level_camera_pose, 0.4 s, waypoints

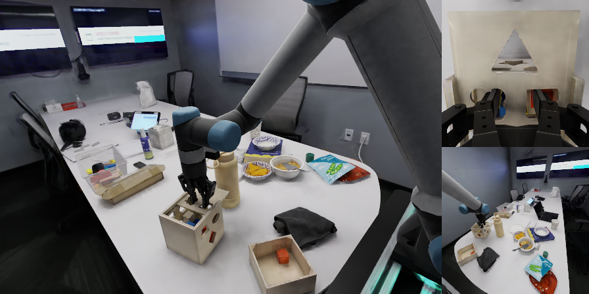R -110 451 579, 0 100 -1, 85 -1 -52, 38. Camera 589, -4 42 91, 100 9 0
R473613395500600499585499448038

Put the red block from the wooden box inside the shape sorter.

R473606395500600500585500448038
